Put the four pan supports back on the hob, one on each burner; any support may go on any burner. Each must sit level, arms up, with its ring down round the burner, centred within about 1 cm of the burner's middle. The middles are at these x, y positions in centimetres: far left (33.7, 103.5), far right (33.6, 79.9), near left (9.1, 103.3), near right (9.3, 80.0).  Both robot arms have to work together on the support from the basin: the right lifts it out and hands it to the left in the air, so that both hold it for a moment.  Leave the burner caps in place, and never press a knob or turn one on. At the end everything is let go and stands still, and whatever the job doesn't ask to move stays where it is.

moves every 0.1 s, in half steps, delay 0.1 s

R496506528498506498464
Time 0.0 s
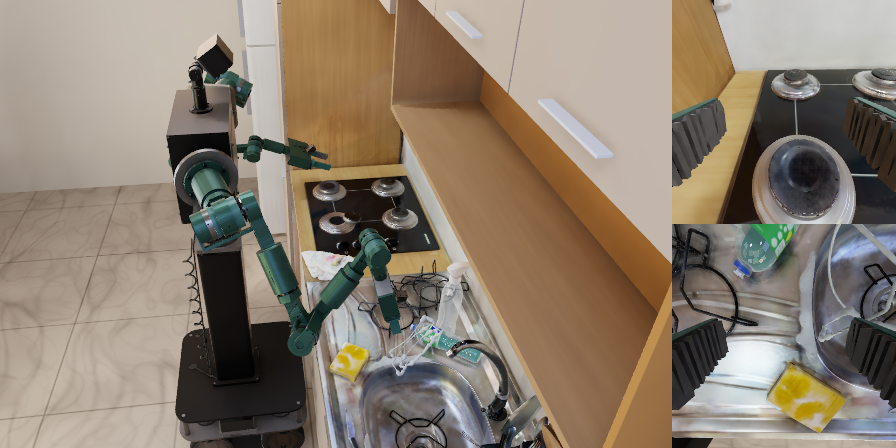C533 R538781556526596507512503401080e480760528 L487779782591537516517501401080e348758760

R487516559499510496464
R476524595499514494473
R466530616497518491485
R458530617498516490495
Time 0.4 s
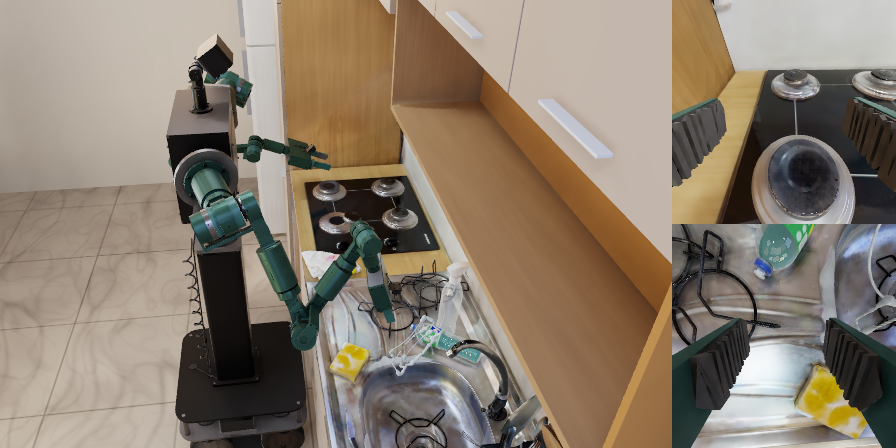C533 R535786572532595500500500400048e476763539 L487779782591537516517501401080e348758760

R454528606500516490500
R449528598499516492500e458514562
R444528591497514491500e459510555
R453524570499510494500
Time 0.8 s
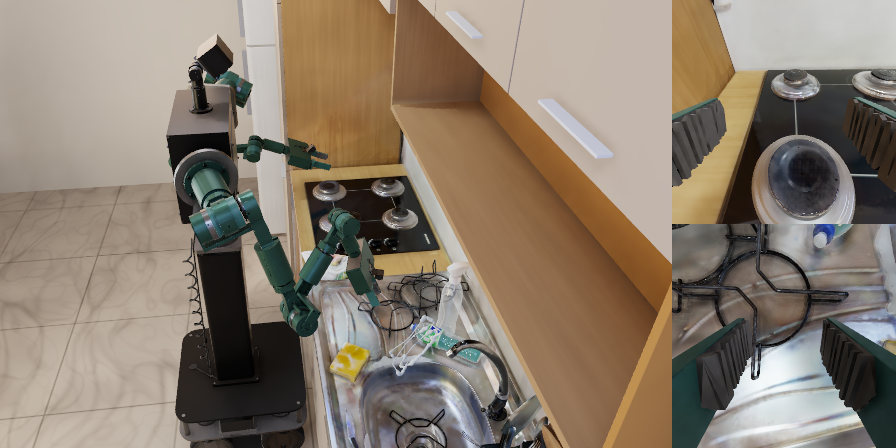C533 R526791592540591494487499401046e467767553 L487779782591537516517501401080e348758760

R457520556499508496500
R475510533
R490504511
R495502503
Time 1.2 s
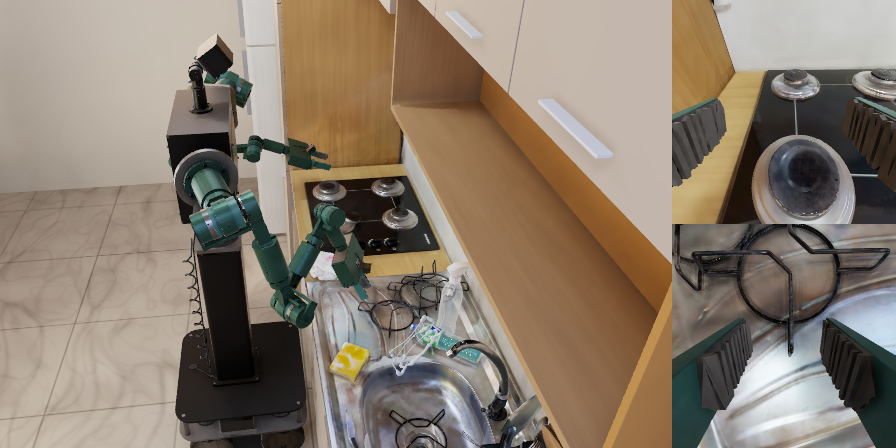C533 R521793599542590492483499401046e462769559 L487779782591537516517501401080e348758760

R495502503
R495502503
R495502503
R498502502
hold
R494524497502498502500
R493546495
R493550495
R495544495500500502500
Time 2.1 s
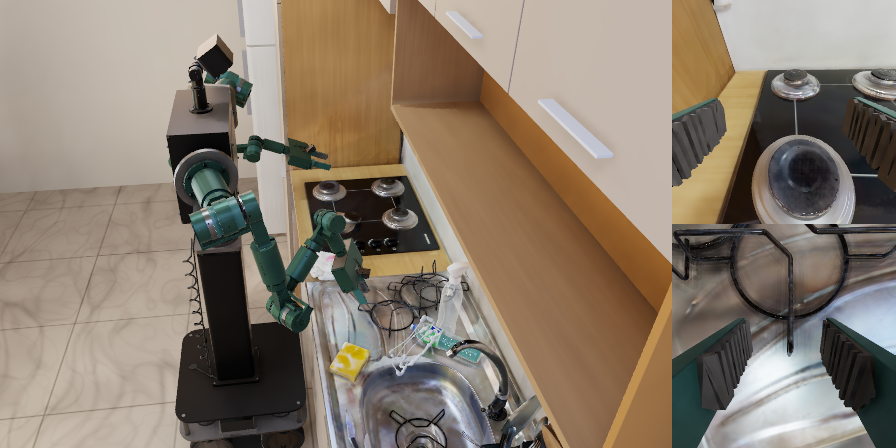C533 R520800599541591493484500401046e459770556 L487779782591537516517501401080e348758760

R495538495e493504477
R497534495e498504475
R498520498500500500460
R500506500500500500460
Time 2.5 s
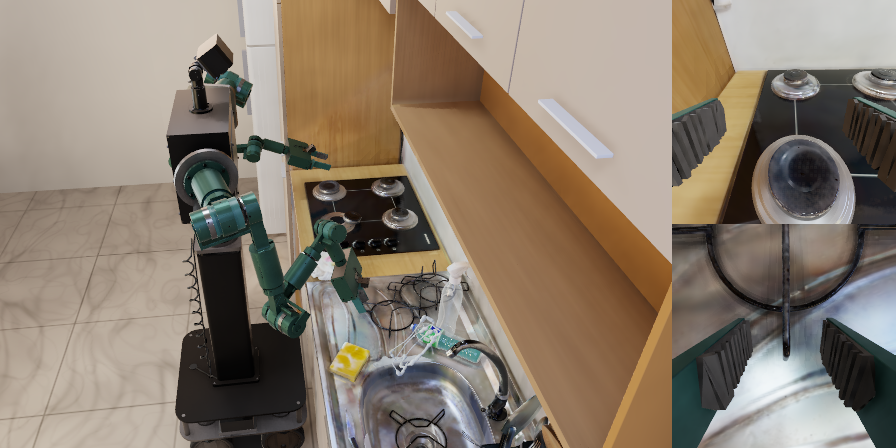C533 R519807598540591493484499401036e457771552 L487779782591537516517501401080e348758760

R500500500500500500464
R500500500500500500475
R500500500500500500487
hold
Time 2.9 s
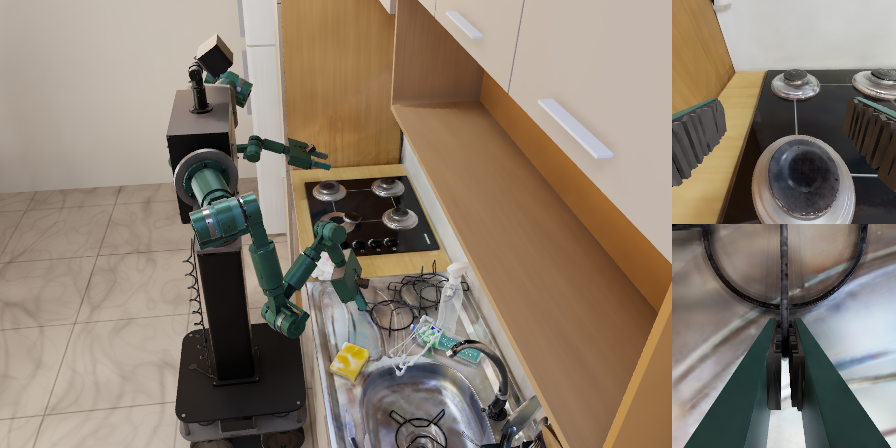C533 R519807598540591493484500401005e457771552 L487779782591537516517501401080e348758760

R500500500500500500495
R500500500500500500495
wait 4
R494474497500500502495
R491450495
R488418500502498502495
R483394506501498504495
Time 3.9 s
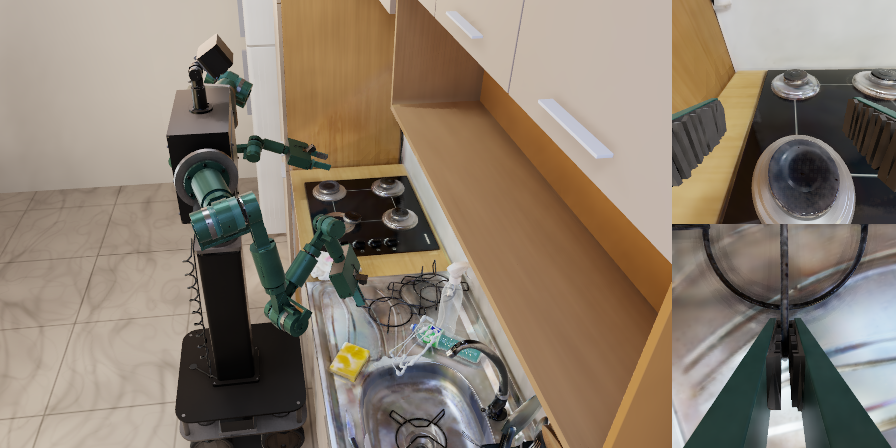C533 R516798597538592493485499401005e462768556 L487779782591537516517501401080e348758760

R485410546501494504495e568460561
R489426589503488505495e559454580
R486448609502476502495
R484464617502468500495
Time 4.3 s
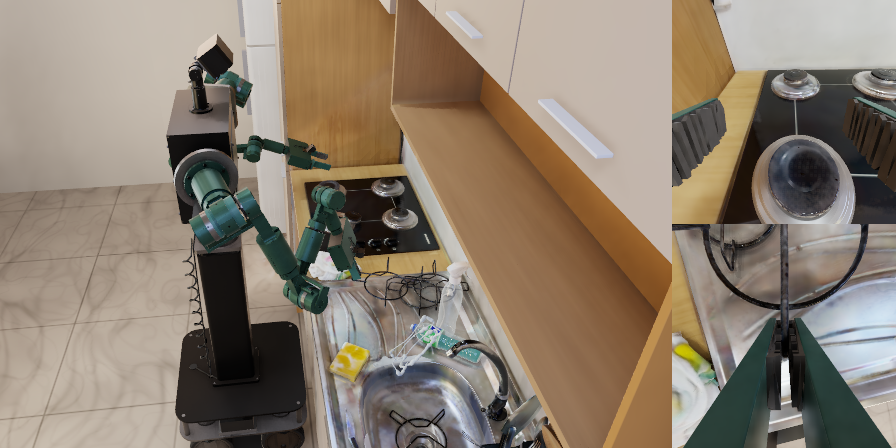C533 R513781612536593498495499400005e471761569 L487779782591537516517501401080e348758760

R480480620500460500495
R478490620500456498495
R476498620503450496495
R476504620505448497495e512476526
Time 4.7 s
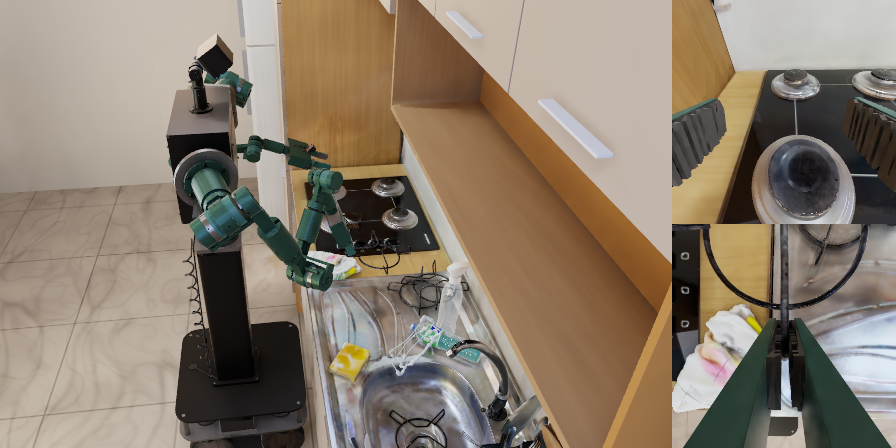C533 R509780638536593509528499404005e473755581 L487779782591537516517501401080e348758760

R476506618505448497495e518474525
R476504620503448494495
R474504619505448497495
R474504619504446499495
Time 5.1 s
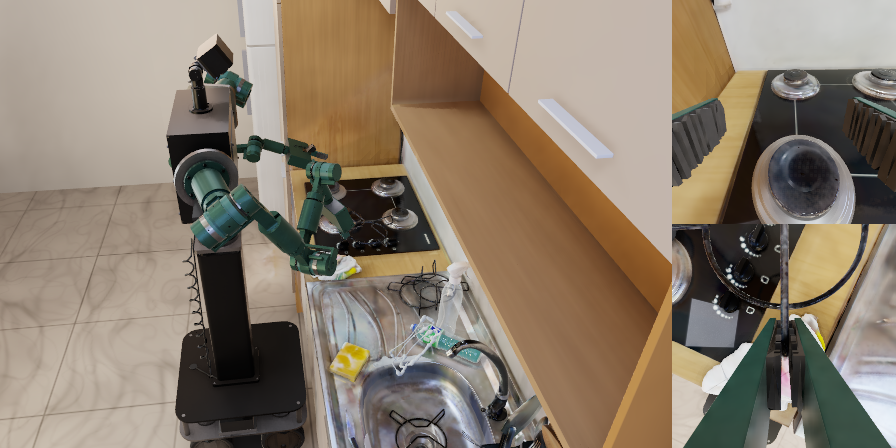C533 R503781663530592525563500423005e475750587 L487779782591537516517501401080e348758760

R476506620504450499495e518458539
R474506619505454497495e518450541
R475514616505464497495
R473520615504476501495
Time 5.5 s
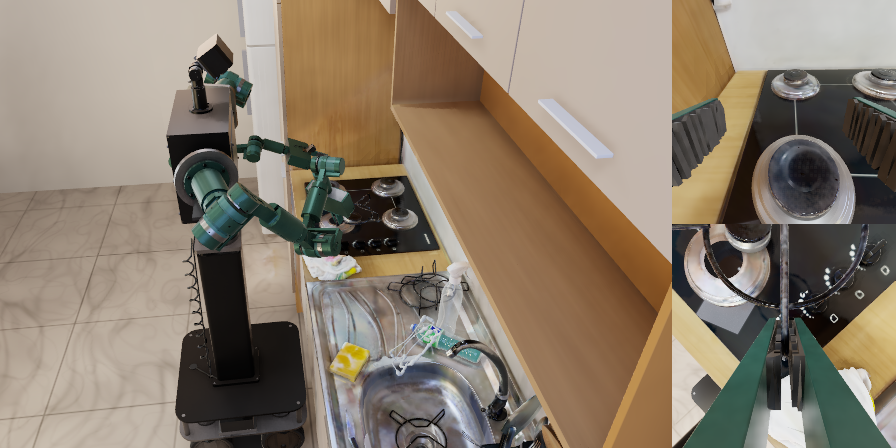C533 R498784688521591536585501448005e476742596 L487779782591537516517501401080e348758760

R477530584502488500495
R481536560
R490542529e500482514
R497544508e512492498
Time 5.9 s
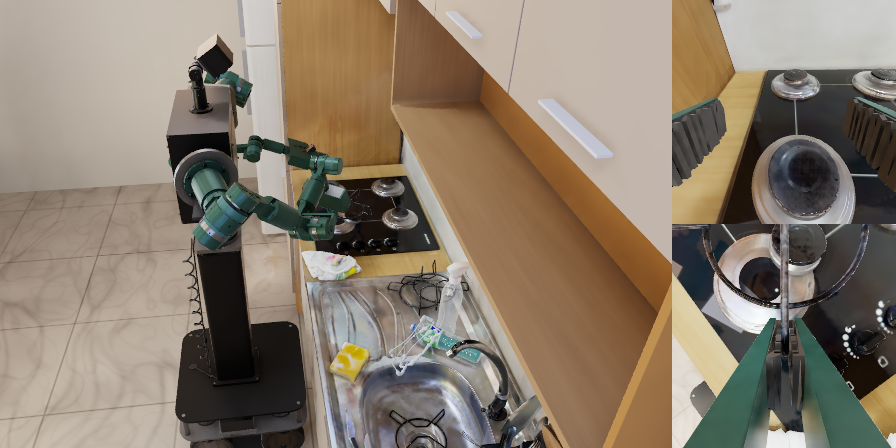C533 R494792702519590538588502453005e472736604 L487779782591537516517501401080e348758760

R504524501
R500504500
R500498502
hold
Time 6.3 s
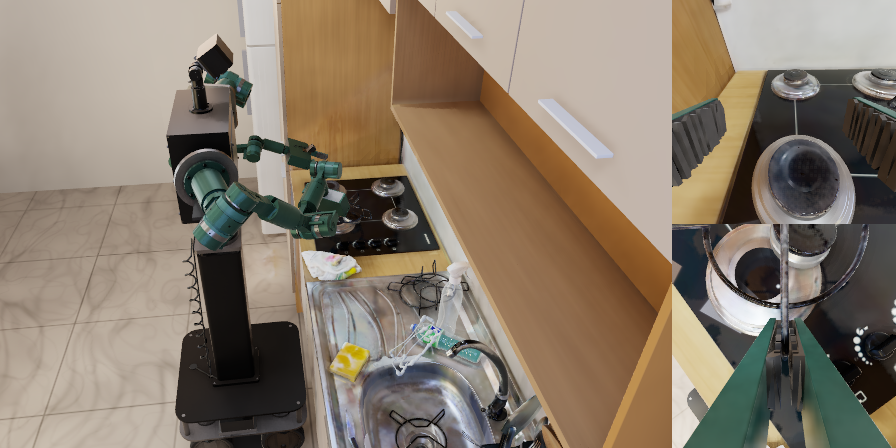C533 R495796701520591538588500453005e474735604 L487779782591537516517501401080e348758760

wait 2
R505510505499500510495
R513520506495500518495
R511520506496502514495
R503518505499502510495
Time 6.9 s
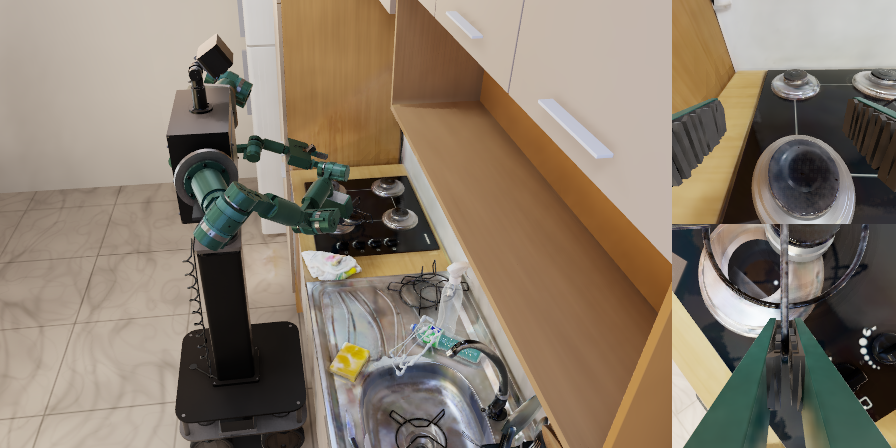C533 R496799702512593535588507452005e474732606 L487779782591537516517501401080e348758760

R500520502499500510495
R500520500499500508495e511476508
R492512499e510488501
R488502496
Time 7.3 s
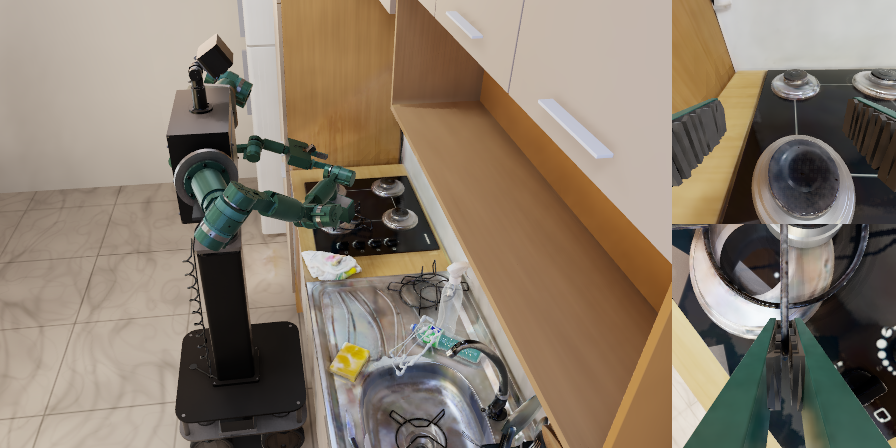C533 R495803703507593535587511452005e475729608 L487779782591537516517501401080e348758760

R482502495
R482502495
R483502493
R483502493
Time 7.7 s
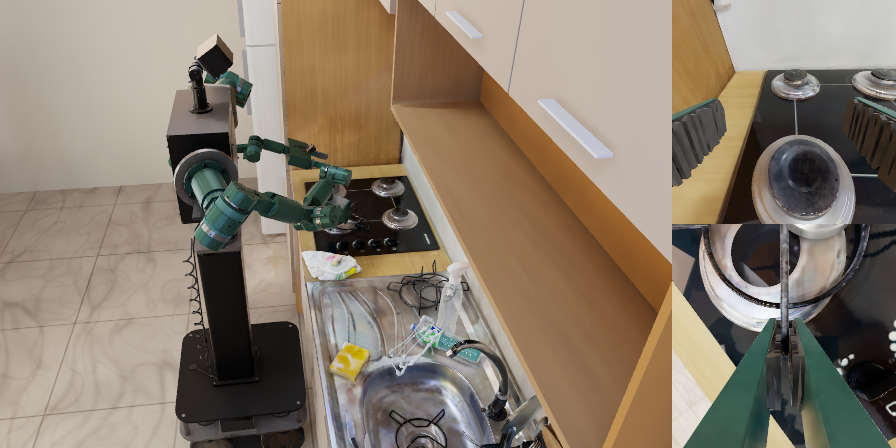C533 R493803702508593535587511452005e475731606 L487779782591537516517501401080e348758760

R490502497
Re506492501
Re508490501
hold
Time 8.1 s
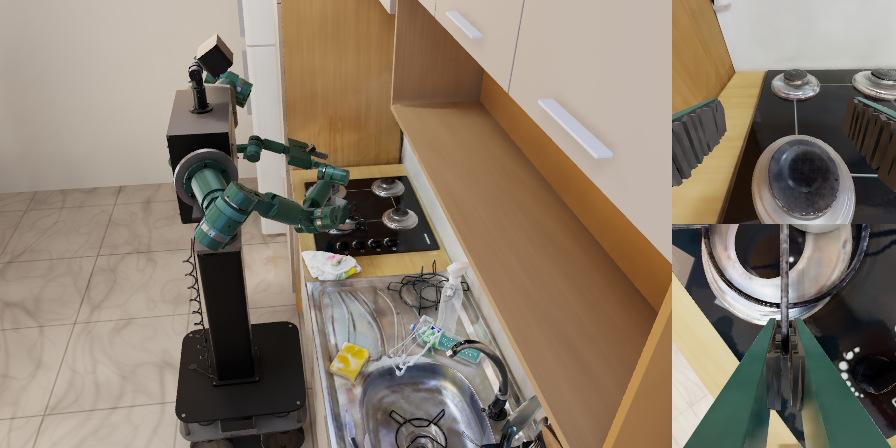C533 R491803701507593535587511452005e476732605 L487779782591537516517501401080e348758760

hold
hold
R492500499
R486498500
R486500498499500496495
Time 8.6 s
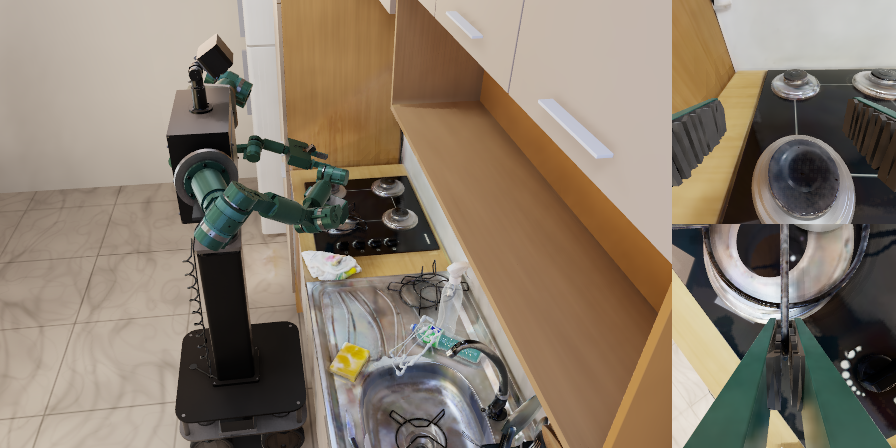C533 R490803701508593535587511452005e475732605 L487779782591537516517501401080e348758760

R488504498499500494495
R488504498501500492495
R490504499503498490495
R490504499504498488495e506508489
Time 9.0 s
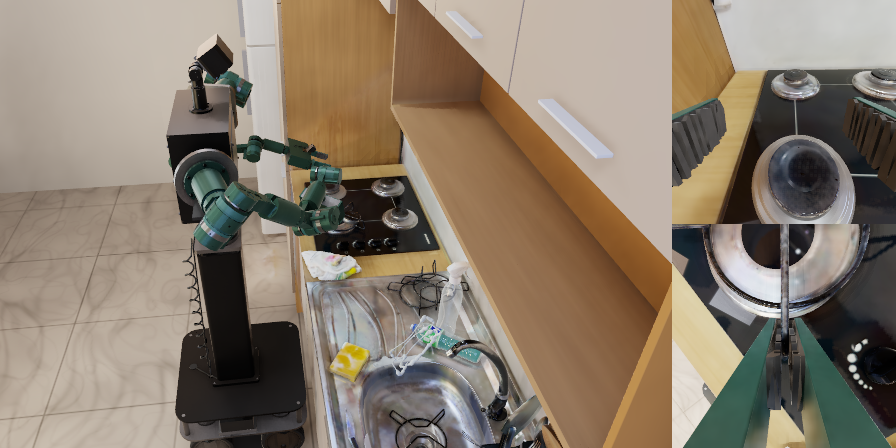C533 R488803700513593535587506451005e475734604 L487779782591537516517501401080e348758760

R490504499504498488495e507504491
R494502499501498494495
hold
hold
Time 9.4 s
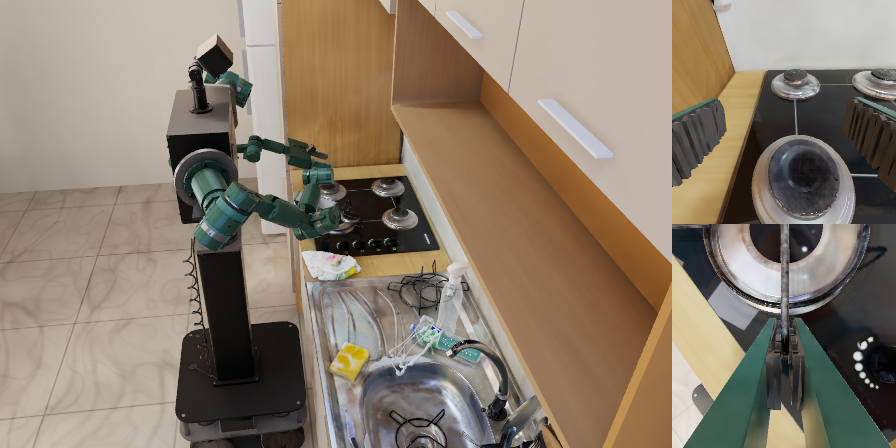C533 R486804700517591537588502452005e475735603 L487779782591537516517501401080e348758760

hold
hold
R498502498
R498502498
R498502498500500500508
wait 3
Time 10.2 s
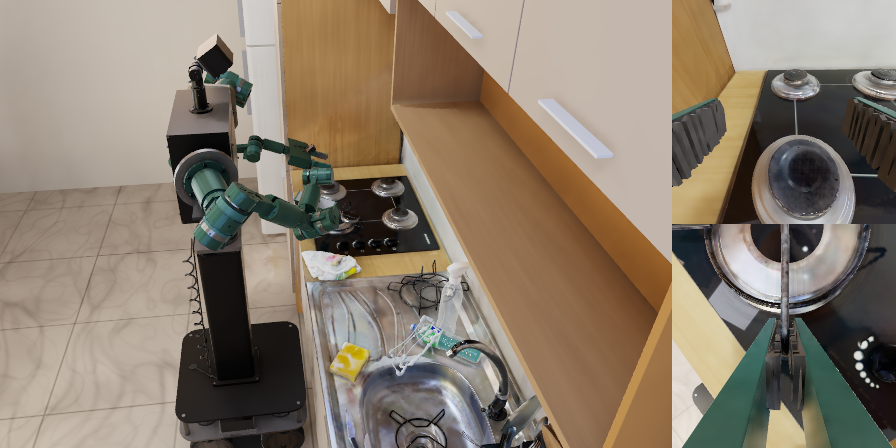C533 R486804700517591537588503452006e475735602 L487779782591537516517501401080e348758760

R500502500500500500509
Re508492499
R500500500500500500514e510490500
R500502500
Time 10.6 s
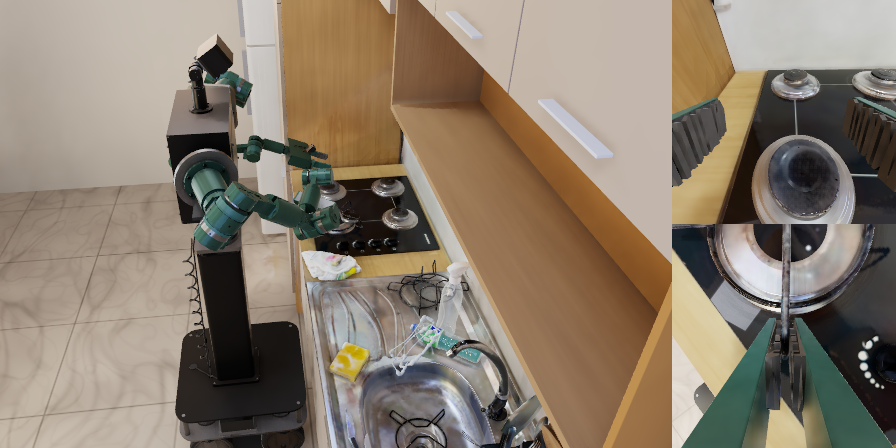C533 R485804701517591537588503453013e476735602 L487779782591537516517501401080e348758760

R500502500500500500496
R500502500500500500489
R500502500500500500523
R500502500500500500527
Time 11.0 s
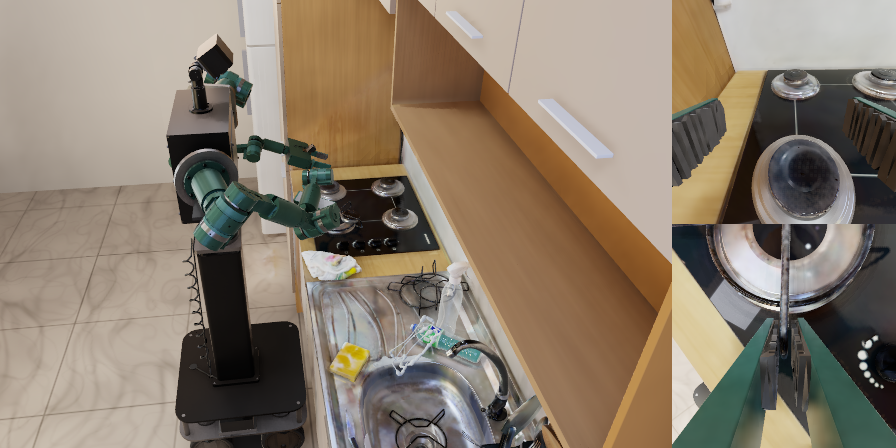C533 R485805700517591537588503453017e476735602 L487779782591537516517501401080e348758760

R497476493500500500519
R494448487500500500508
R505424468
R517408452500502500500
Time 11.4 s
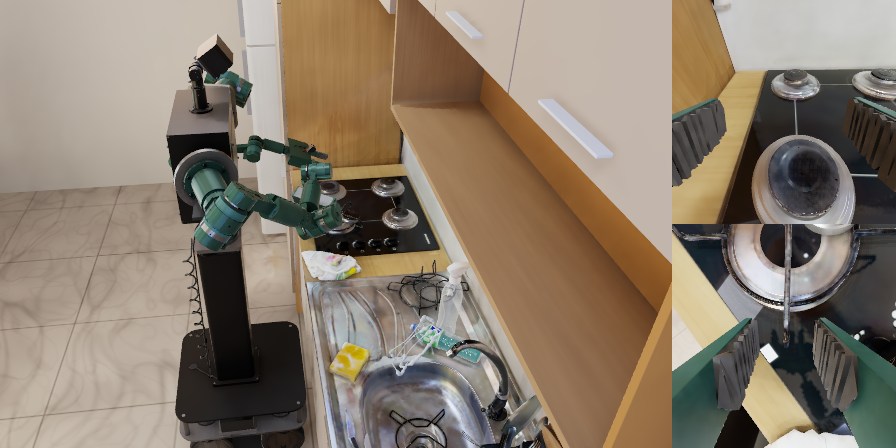C533 R485794697517591537588503453036e481733599 L487779782591537516517501401080e348758760

R553436433498508500540
R580466423498510502540e566488439
R596482415498512502535e565492429
R595484417498512502523
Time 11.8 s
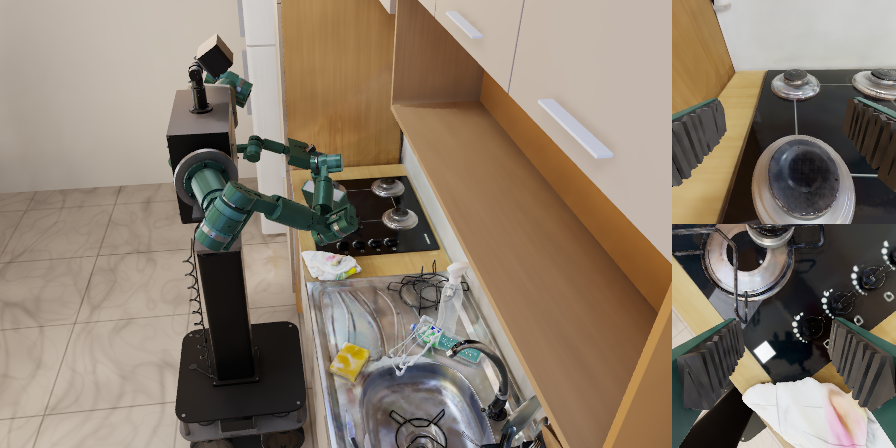C533 R499784682518592535585504447068e493731588 L487779782591537516517501401080e348758760

R593486417498512502512
R593486417498512502500
R594486415497512504500
R593486417497512504500
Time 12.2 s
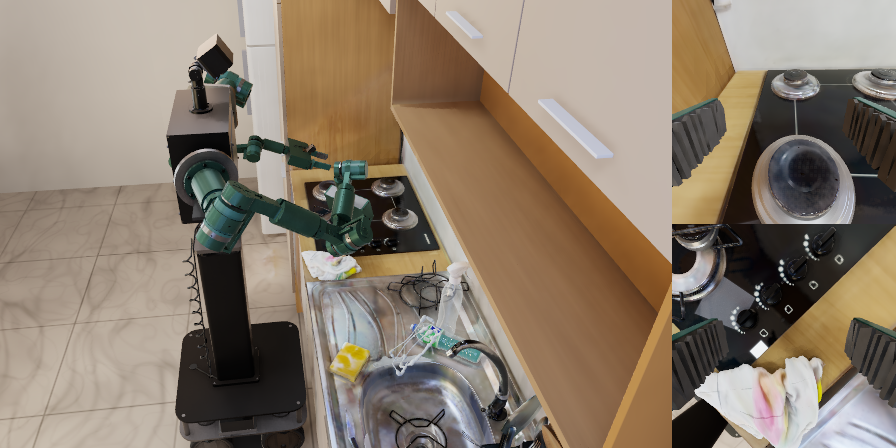C533 R519781664519593532580504440080e502730574 L487779782591537516517501401080e348758760

R593486417498512502500e526496437
R591486417498512502500e521496440
R591486417499512504500
R591486417499512504500
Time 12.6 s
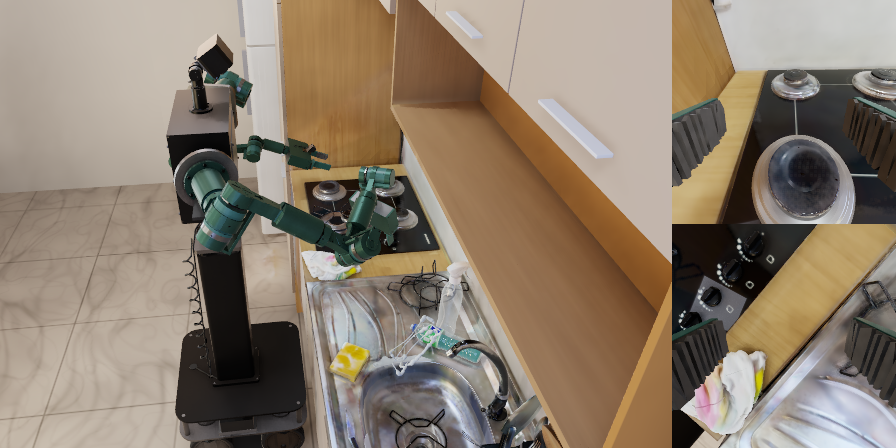C533 R538778647520594529575505434080e508727561 L487779782591537516517501401080e348758760

R591486419498512502500
R593484419498512502500
R593488419500512502500
R591496417500512502500
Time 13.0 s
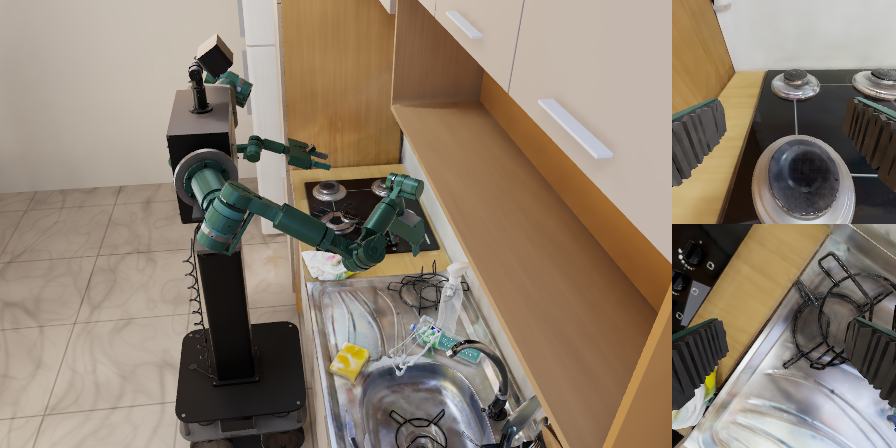C533 R558775629521594526569505427080e511723551 L487779782591537516517501401080e348758760

R582518427500510502500e504498476
R572534440500506502500e498506488
R549542457
R532542473
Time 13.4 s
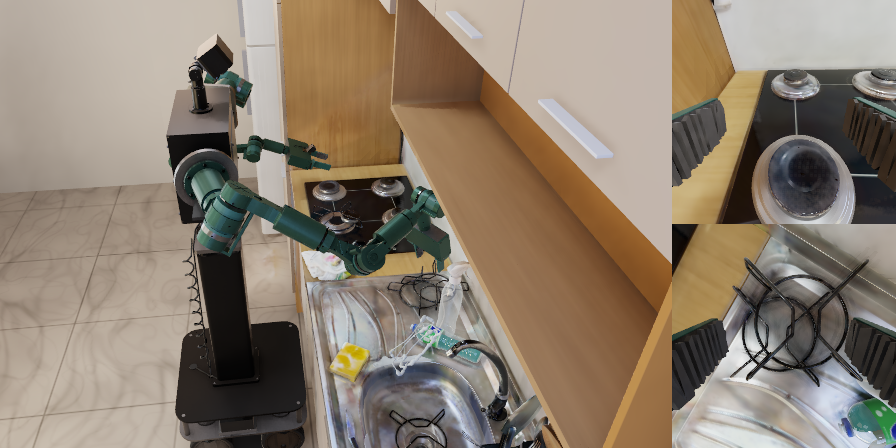C533 R573780615522595524565505424080e512722546 L487779782591537516517501401080e348758760

R516524488
R502506498
hold
hold
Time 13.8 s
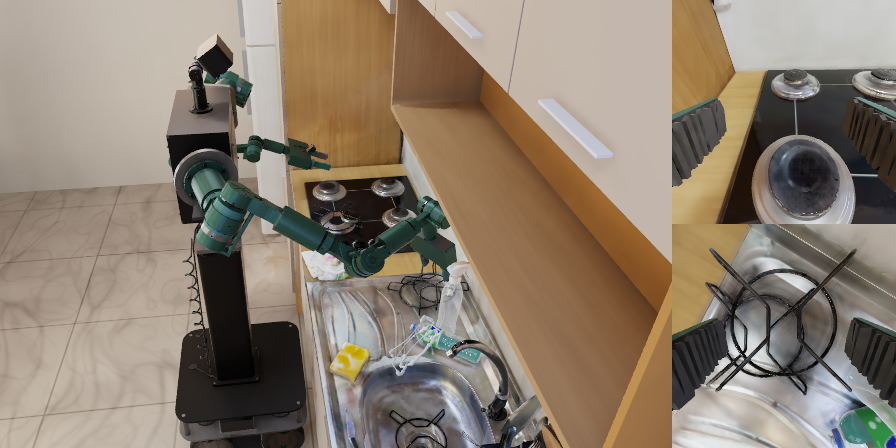C533 R575784614521595524565505424080e512723545 L487779782591537516517501401080e348758760

hold
R504510503
R505520507502502498500
R505528509
R507534509502502500500
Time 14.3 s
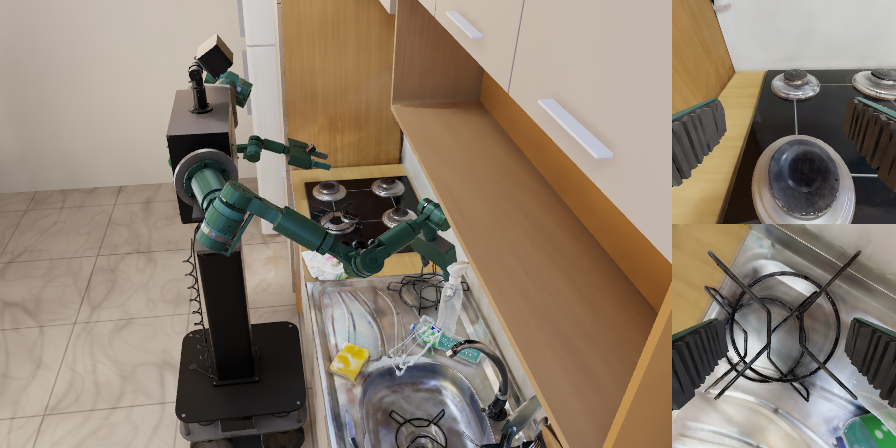C533 R576787615522594526564506424080e511724546 L487779782591537516517501401080e348758760

R505528507
R503522507
R503522505
R503520505
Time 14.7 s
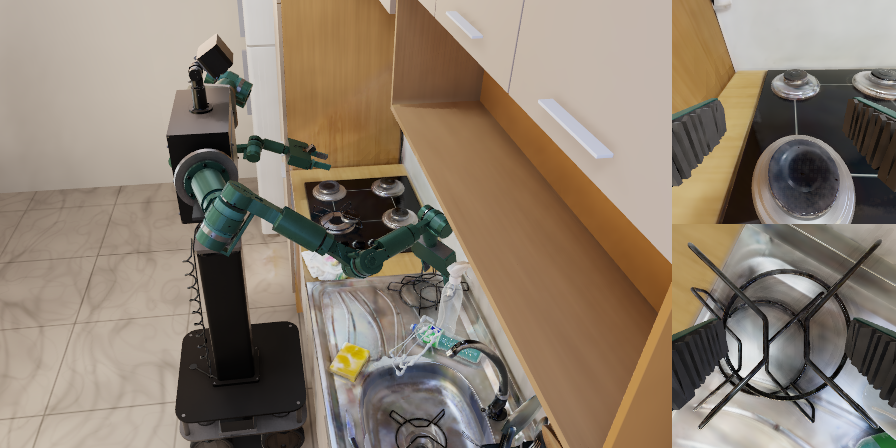C533 R577792617522594526564506423080e511726548 L487779782591537516517501401080e348758760

R503518505
R501518506
R500510502500500498460
R500502500500500498460
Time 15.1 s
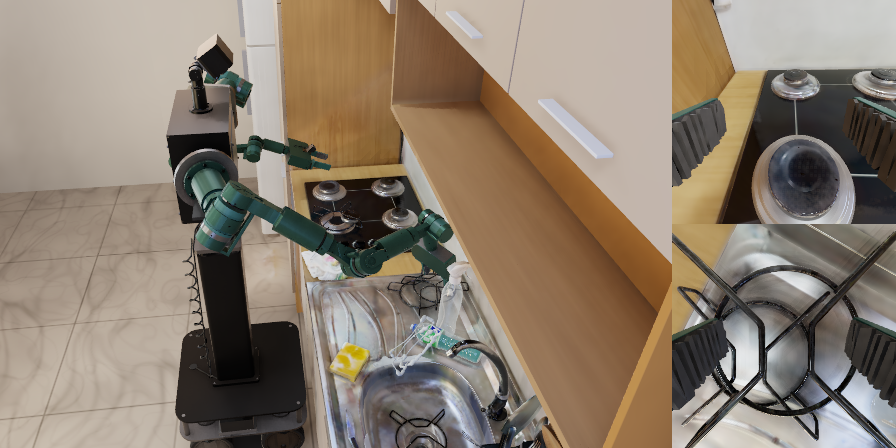C533 R577796618522594526564506423071e510727550 L487779782591537516517501401080e348758760

R500500500500500500460
R500502500500500500460
R500500500500500500460
R500500500500500500460
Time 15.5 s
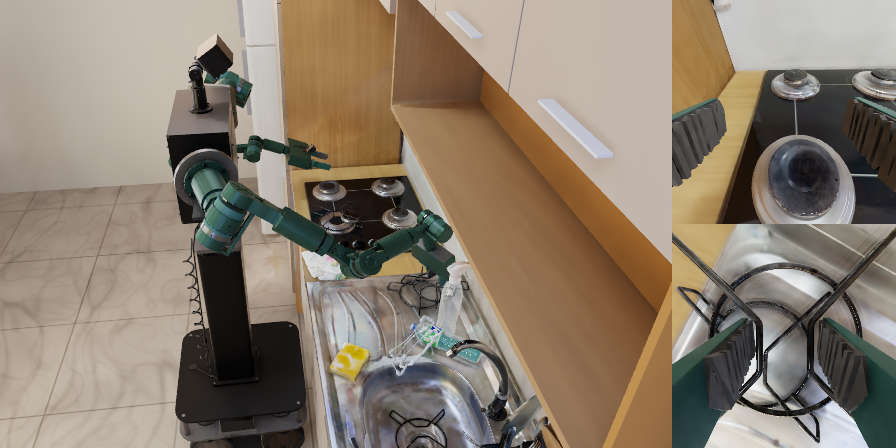C533 R577796617523594526564506423041e510727550 L487779782591537516517501401080e348758760

R500502500500500500460
R500500500500500500460
hold
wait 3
R498482500 L517496478499510504464
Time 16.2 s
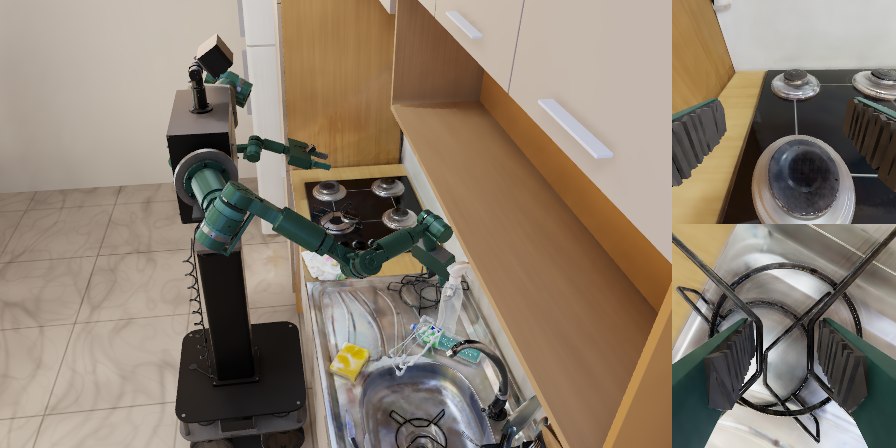C533 R577796617523594526564506423041e510727549 L487779782591537516517501401080e351759763

R496466499 L537492455499518506464
R489444506500496500490 L561484430500530510473
R482428511500492500490 L576480410500538514484
R467434533500480498490 L579476403500540512495
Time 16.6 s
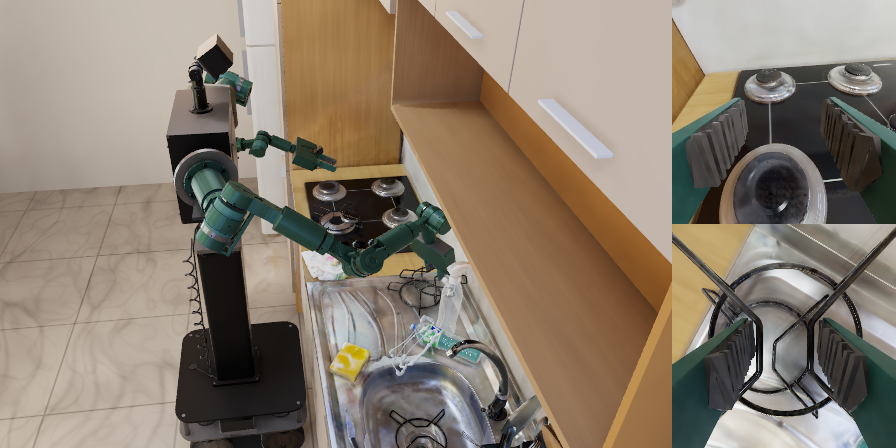C533 R575785619522594527566506425041e511724549 L498777768589545496496500400048e365763778

R454450552500470498490 L575478402502538512500
R446470567498462498490 L568478395502538512500e665506571
R445488573498458498490 L561478390502536510500e661498542
R440494574500456498490 L546480384504532511500
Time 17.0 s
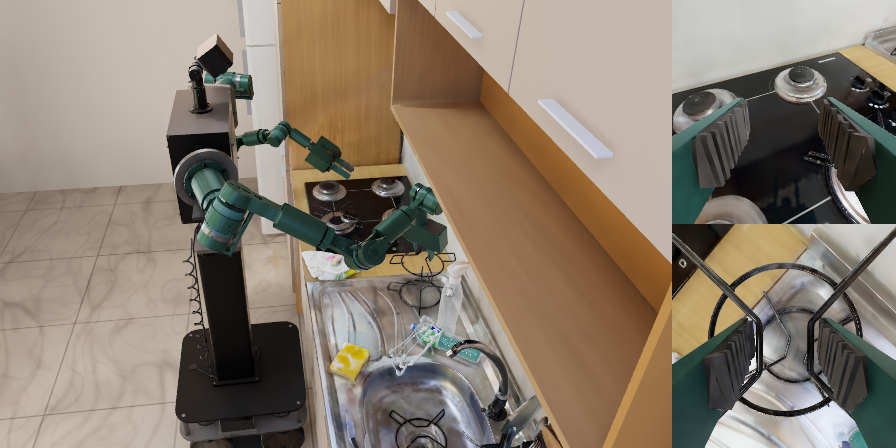C533 R564778631516594531584504446041e512722554 L512773745580554473468500405046e397766793

R443496572500458498490 L536480380505528509500
R440496574500458498490e488504555 L523480374503526509500
R440496574500458498490e487502559 L511482374503522507500
R443498572500458498490 L499486374503518505500
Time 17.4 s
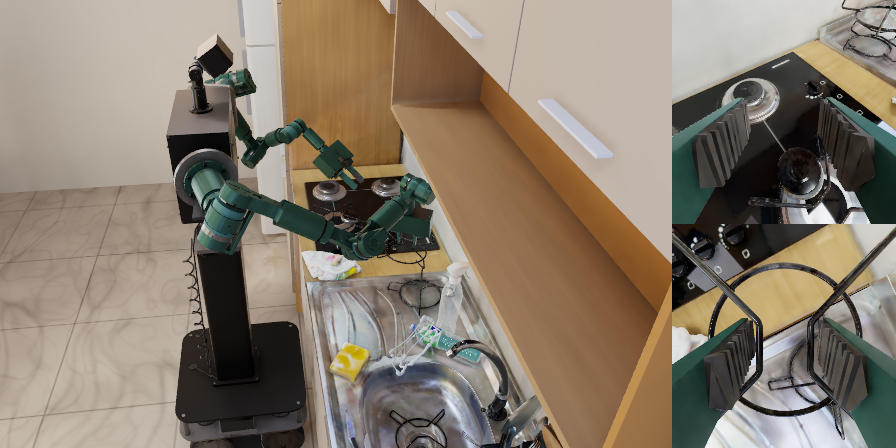C533 R552778647506594534597502475041e510721564 L517770718569560460450500413046e422766786

R440496576501456496490 L489488371503516505500
R445496569500462498490 L478490377501512504500
R450496563500464498490 L474490379501510504500e528508397
R463496547500474498490 L478494406502508502500e515506413
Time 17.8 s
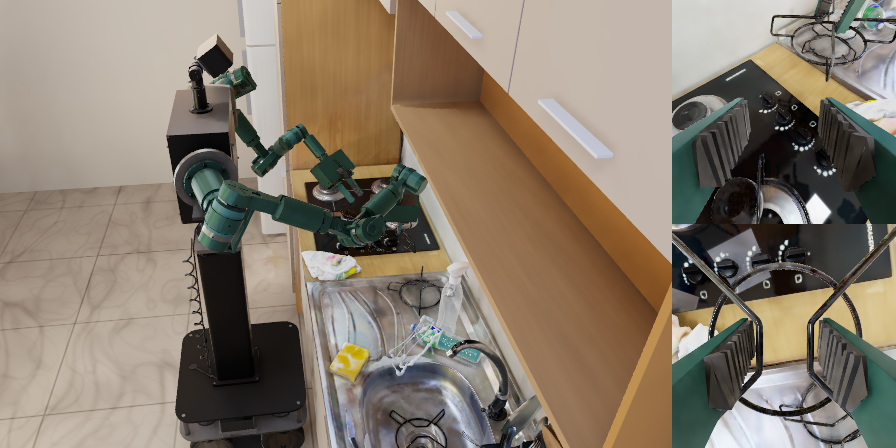C533 R540778661498594534600500505041e508719575 L513769692563563455442500418046e433767769

R473496534500482498490 L484494431500506502500
R487498518500490500490 L493498469
R497498506 L497498491
hold
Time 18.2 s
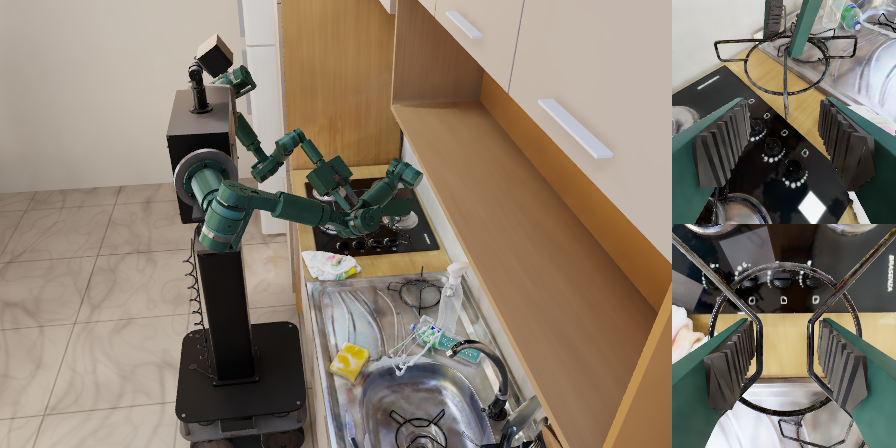C533 R537778665495594534599500513041e506717580 L511768683561564453440499420046e435767759

hold
hold
L516518486498500498500
L532536473497500495500
L532538473496500497500
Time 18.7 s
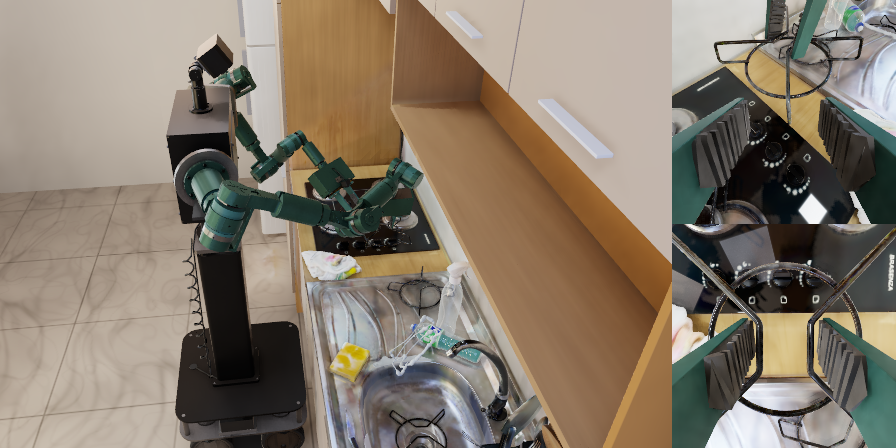C533 R537777665495594534599500513041e506717580 L514772681562562453440499420046e434767759

L528534476
L523526479
L523522481
L514512490498500498460
